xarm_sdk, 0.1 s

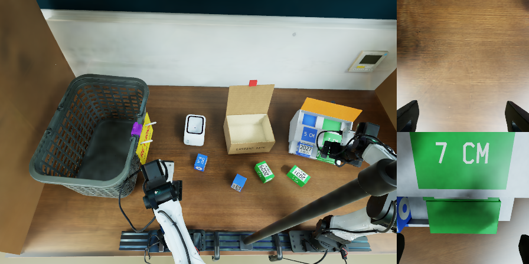R 318 -381 97, 39 -11 -91, -27 -96 0, 99. L 166 294 104, 42 1 -91, 2 -100 0, 75. Camera -119 211 940, 54 -3 -84, 0 -100 4
right.set_servo_cartesian([317.6, -381.4, 97.2, 180.0, -24.1, -15.4])
right.set_gripper_position(845)
left.set_servo_cartesian([166.1, 294.5, 103.5, -179.8, -24.8, 1.3])
left.set_gripper_position(644)

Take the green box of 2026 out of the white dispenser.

right.set_servo_cartesian([319.5, -382.1, 90.7, 180.0, -23.7, -15.4])
right.set_gripper_position(850)
left.set_servo_cartesian([166.1, 294.2, 103.6, -179.8, -24.9, 1.2])
left.set_gripper_position(645)
